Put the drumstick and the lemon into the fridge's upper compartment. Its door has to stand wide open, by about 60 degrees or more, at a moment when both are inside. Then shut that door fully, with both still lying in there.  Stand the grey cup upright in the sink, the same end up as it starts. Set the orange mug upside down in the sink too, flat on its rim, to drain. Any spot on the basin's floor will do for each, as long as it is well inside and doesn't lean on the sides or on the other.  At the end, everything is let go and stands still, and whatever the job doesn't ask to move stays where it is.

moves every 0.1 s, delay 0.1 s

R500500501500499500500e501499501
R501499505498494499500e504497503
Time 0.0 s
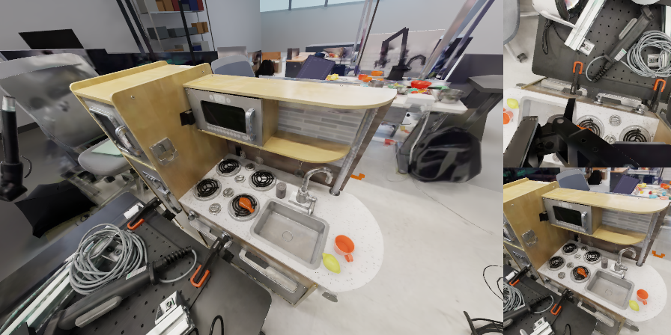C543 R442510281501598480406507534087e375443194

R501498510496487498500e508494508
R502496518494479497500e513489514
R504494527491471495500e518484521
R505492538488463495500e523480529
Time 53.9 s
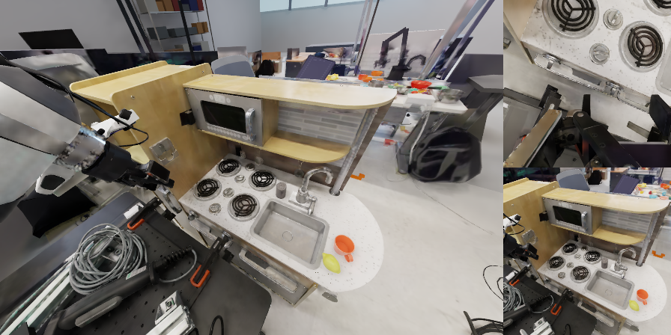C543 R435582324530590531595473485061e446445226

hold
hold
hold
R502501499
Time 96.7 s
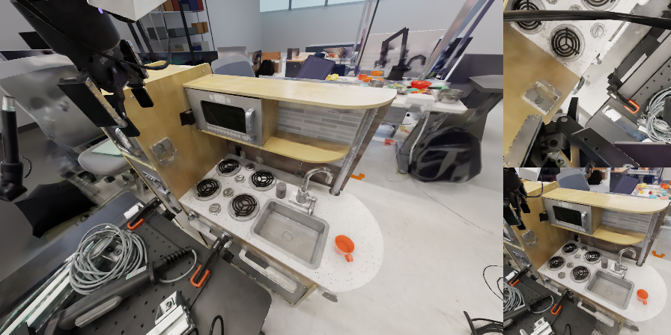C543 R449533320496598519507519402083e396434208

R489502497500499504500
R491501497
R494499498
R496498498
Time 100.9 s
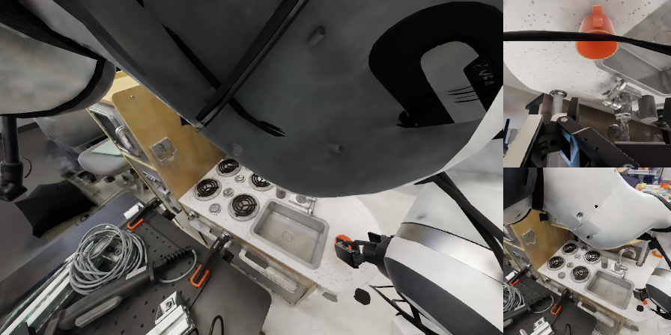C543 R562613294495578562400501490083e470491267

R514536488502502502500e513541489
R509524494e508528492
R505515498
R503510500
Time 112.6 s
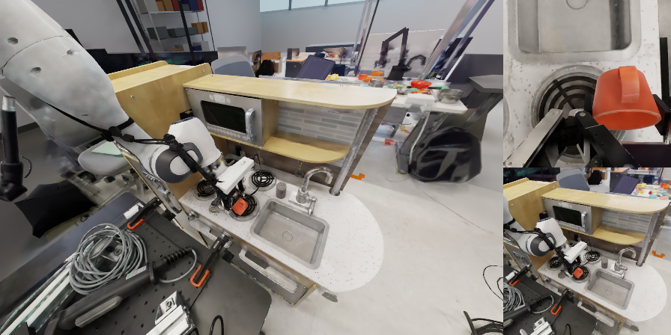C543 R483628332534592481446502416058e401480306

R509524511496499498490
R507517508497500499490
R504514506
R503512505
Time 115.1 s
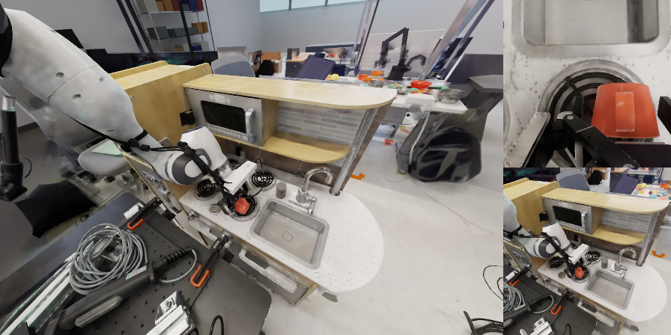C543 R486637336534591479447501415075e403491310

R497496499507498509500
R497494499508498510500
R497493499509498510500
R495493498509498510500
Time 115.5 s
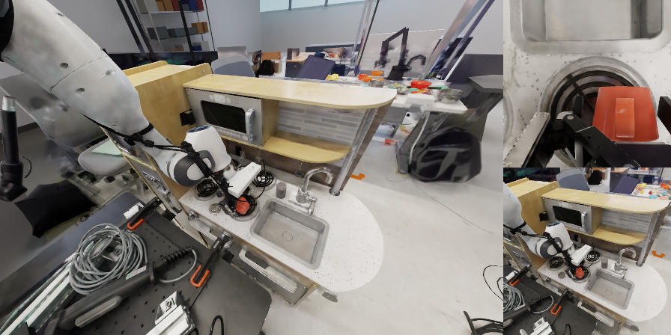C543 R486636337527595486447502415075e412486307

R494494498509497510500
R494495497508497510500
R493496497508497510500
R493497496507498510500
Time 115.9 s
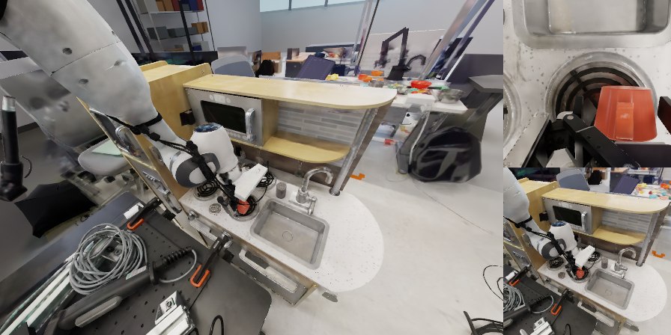C543 R486635337517598495447505415075e424480302

R493498496507498510500
R493500496506497509500
R493501496506497509500
R492502495506497509500
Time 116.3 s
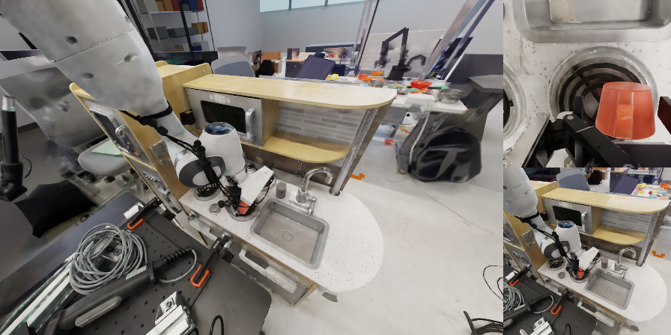C543 R486633338507600503447506416075e435476295

R491503495506497510500
R491503495506497511500
R491503494506497512500
R489504494506497513500
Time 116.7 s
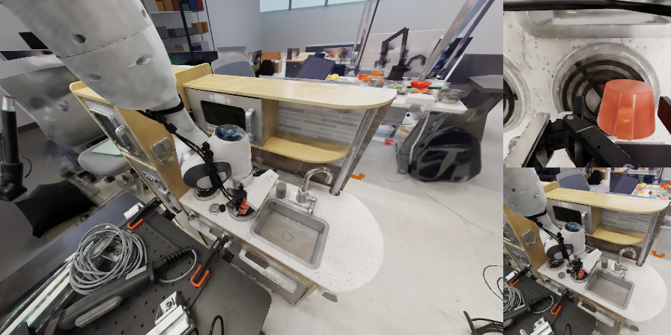C543 R486633338499599511447509416075e445475288

R489505496506497514500
R489506497506497515500
R489506499507497516500
R490507501508497518500
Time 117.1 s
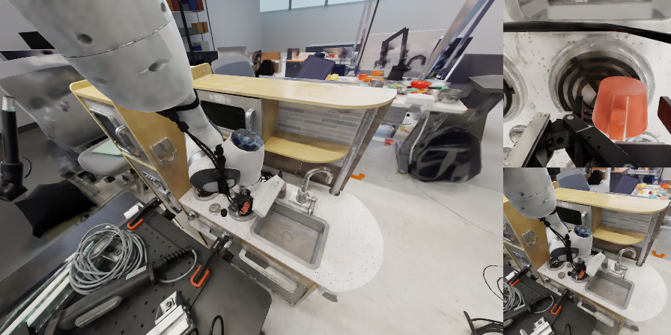C543 R485632337487597518447508416075e453474279

R490509502509497519500
R491512502510497521500
R491516503511497523500
R490518504511497525500
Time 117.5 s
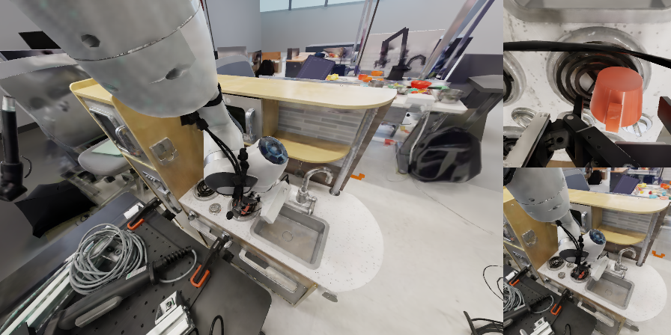C543 R484629337470592526447506415075e461475271

R491520505512498526500
R491520506512498526500
R491520507512498526500
R491520508511498524500
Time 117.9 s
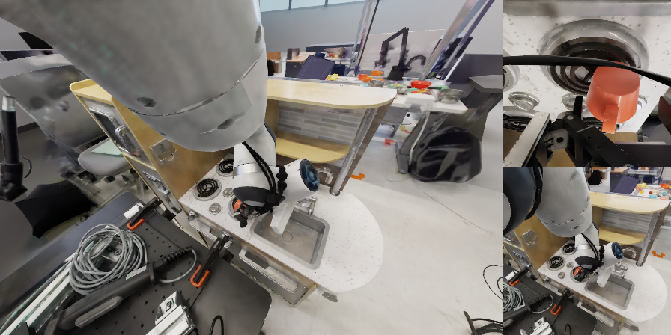C543 R484629336449579535447503415075e469483263

R491520508510498522500
R490520508507498516500
R490519507504498510500e511538496
R489518505502498506500e506528499
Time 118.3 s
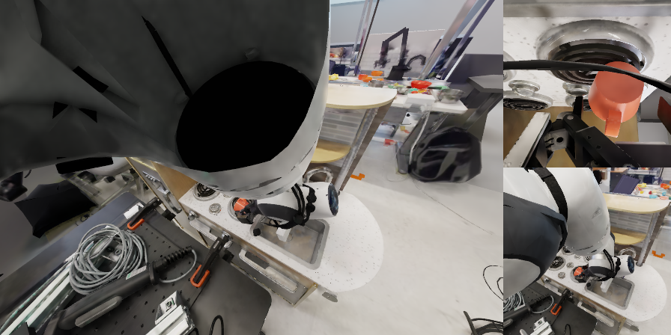C543 R484630337436565541446501416075e474492259

R488516503500498504500
R488515499499497504500
R488515498499497503500
R490515498499497503500
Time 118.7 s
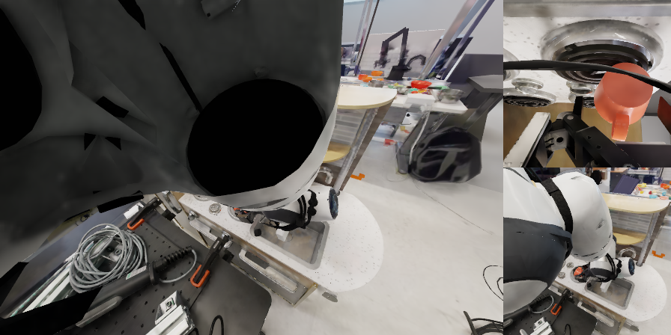C543 R484631338435562543446502416075e475496258

R493512499
R497507500
hold
R501498501
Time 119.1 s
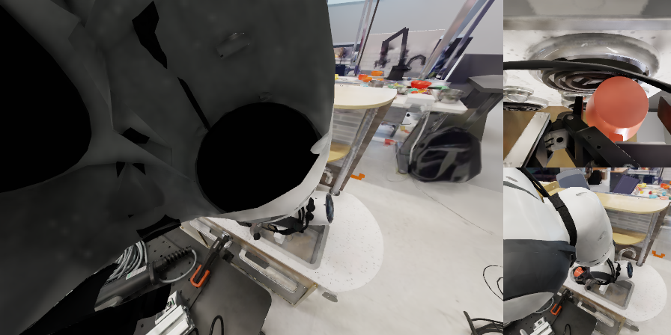C543 R481635338432561542448501415075e476500258

R501497500
R500497499
R499498498
R499498498
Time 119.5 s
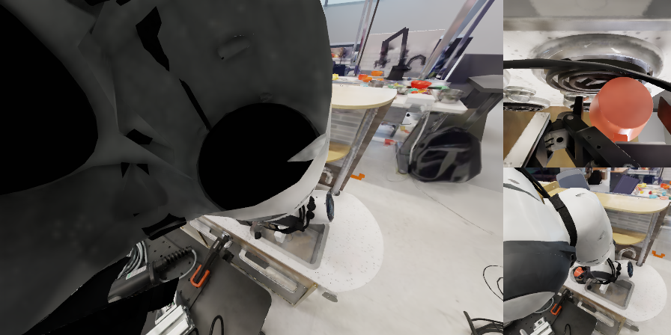C543 R482634339432561541448500415075e476500259

R499498497
R499498497
R499498497
R499498497
R502498496
R504499495
R503499495
R502500497
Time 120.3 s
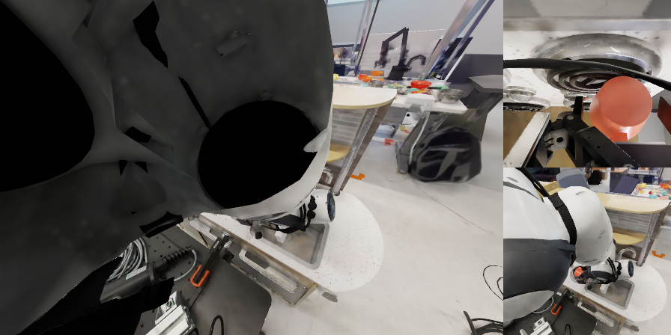C543 R482634338432561541448500415075e475500259

R501500498
hold
R500500499500500500460
R500500499500500500460
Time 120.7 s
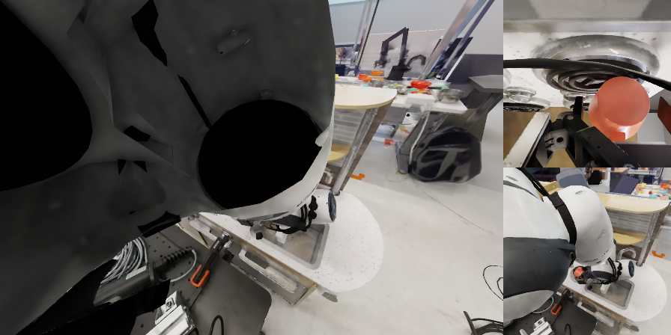C543 R483634338432561541448500414073e475500258

R500500499500500500460
R500500499500500500460
R500500499500500500460
R500500500500500500460
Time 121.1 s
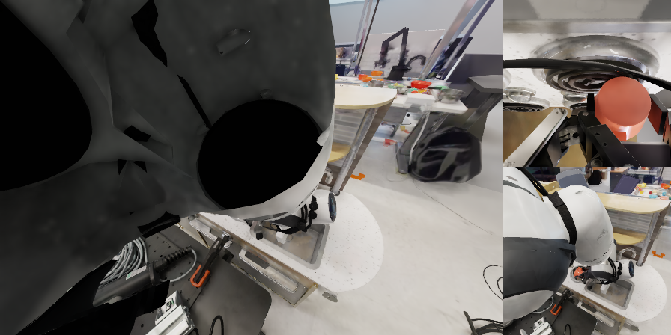C543 R483634338432561541448500414053e475499258

R500500500500500500460
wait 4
R500499500499500499490
R499497500498500497490
R498495501497500495490
R498493501496500493490
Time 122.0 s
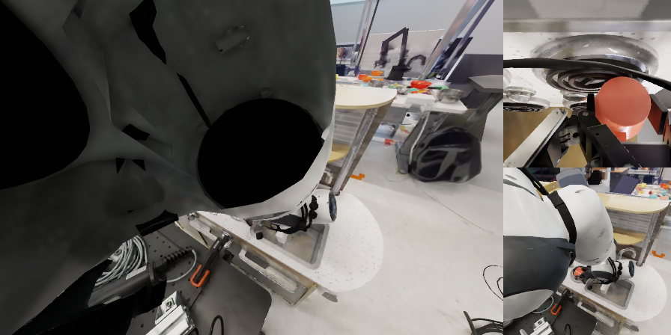C543 R483634337433562541448500414053e475499259

R497490501494500490490
R496487500492501487490
R496481496489501483490
R497476492487500479490
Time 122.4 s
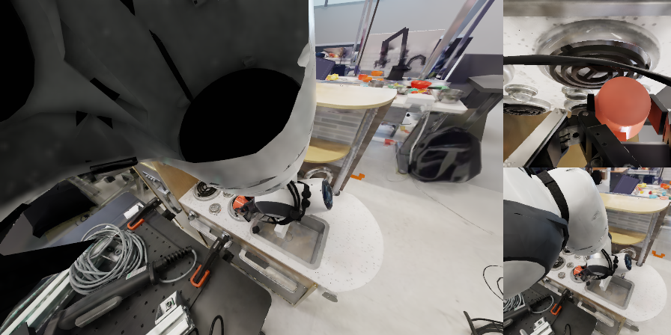C543 R483631339438569538448500415053e473492261

R497473488487500479490
R498472485487500479490
R498480486491500485490
R499489487494500490490
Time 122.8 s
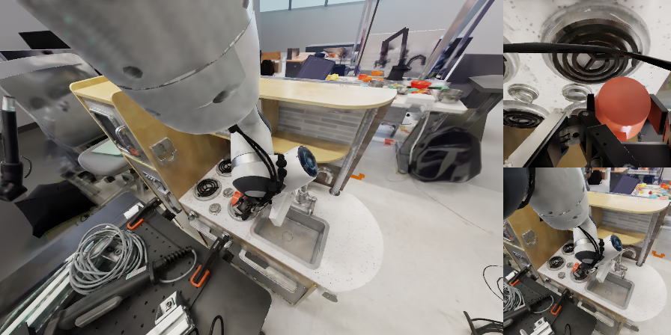C543 R482624338452583529448500414053e466478265

R500497490497501495490
R501502492498501497490
R502504495
R502504498
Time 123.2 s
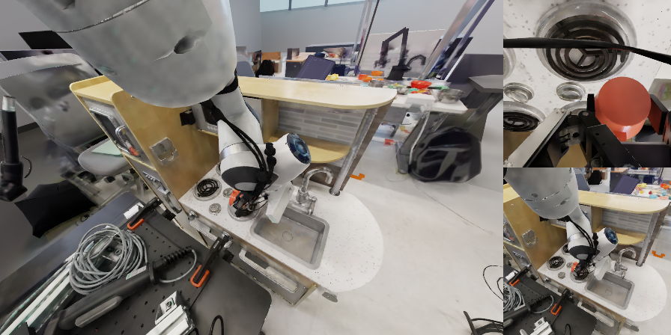C543 R482621335455586526449499414053e462472266

R501503500
hold
R500500502
R499500503
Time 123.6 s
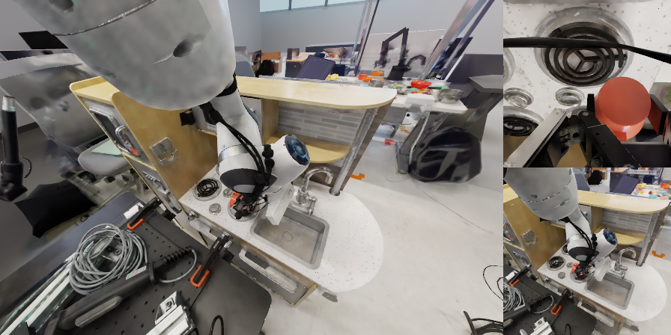C543 R482622334457587525448499414053e462472266

R499499503
R499499502
hold
hold
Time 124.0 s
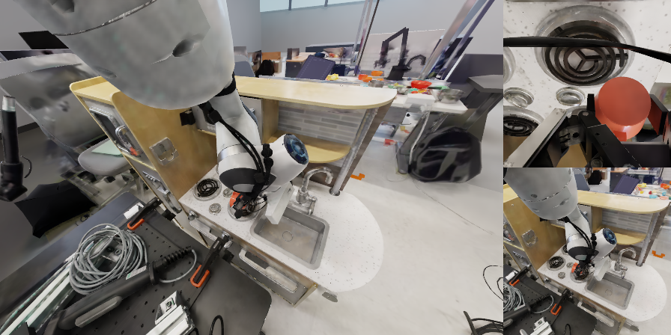C543 R482622335457587525448499414053e462472266

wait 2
R510500495498501496490
R520500490496501493490
R531501483493501488490
R538502476490500484490
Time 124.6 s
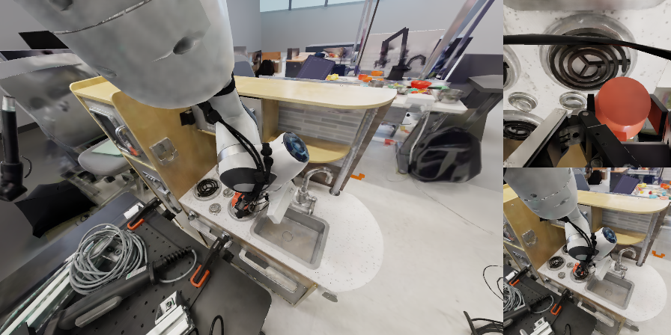C543 R485622334461589524447500415053e461472266

R531501479491500486490
R531502479489500484490
R534504478488500482490
R527504480489500485490
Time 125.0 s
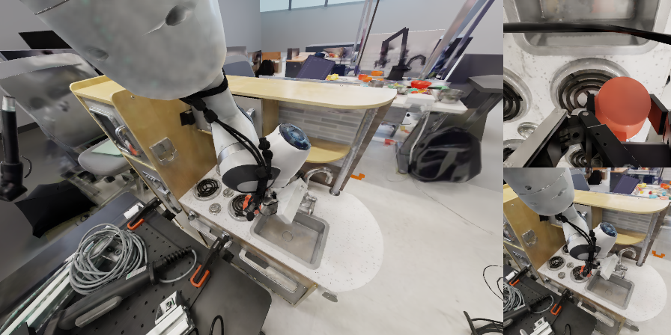C543 R496623328476596516447501415053e458470270

R528506480488499484490
R531507478487499482490
R535510477486499479490
R535513477485499477490
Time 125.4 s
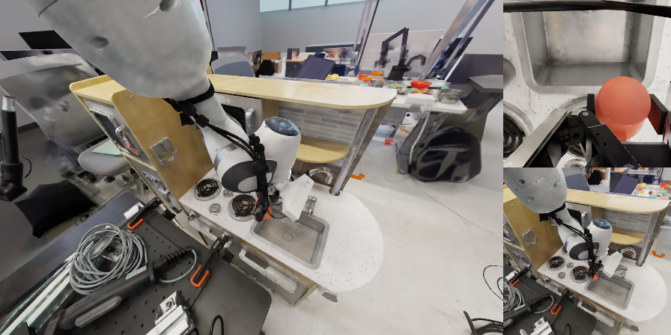C543 R506624323493600504448500415053e453470277

R535517479484498477490
R535521480484498476490
R537523480484498475490
R540523480483497475490
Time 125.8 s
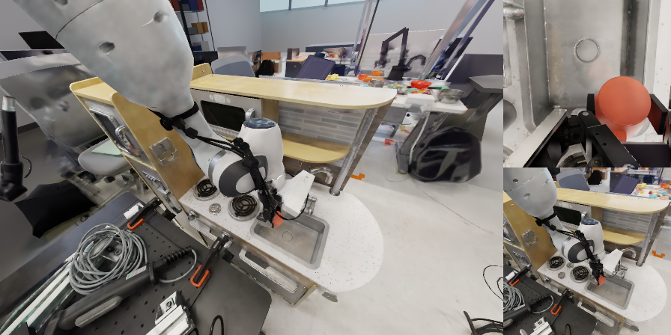C543 R515626317515598490448499414053e443474288

R543526482483497474490
R547527486483497474490
R548535495486498475490
R548542502488499476490
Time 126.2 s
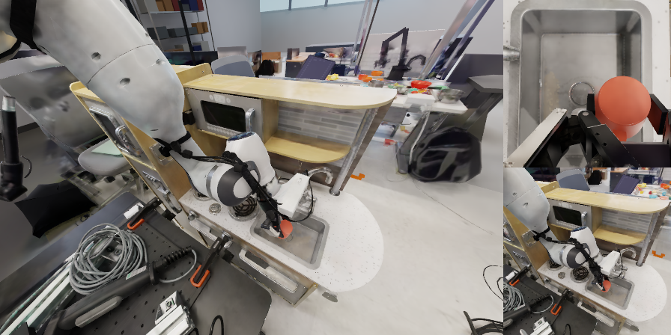C543 R522631311536590475448497414053e431487301

R543542506490499479490
R540546507492499482490
R536549507493499485490
R529539506495500489490
